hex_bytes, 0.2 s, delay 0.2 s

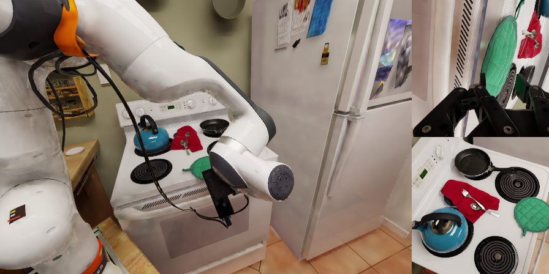R 23 409 524, -30 52 80, -29 -85 45, 44. Camera 462, -4 43 90, 100 9 0

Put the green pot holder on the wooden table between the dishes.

8097B78187DC7CD86C812
